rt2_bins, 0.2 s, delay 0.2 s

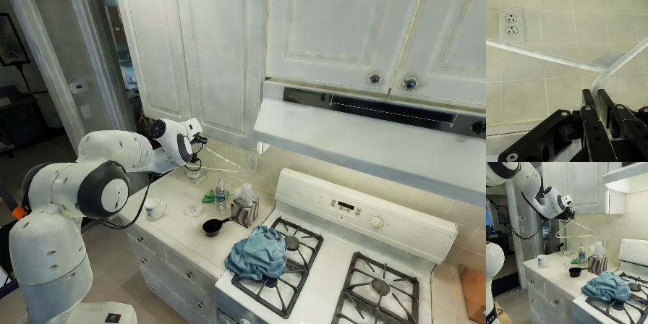R 767 198 434, 84 11 -54, -8 99 8, 8. Camera -42 -447 956, 75 39 -54, 46 -89 0

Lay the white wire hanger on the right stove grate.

0 108 129 132 126 145 128 255
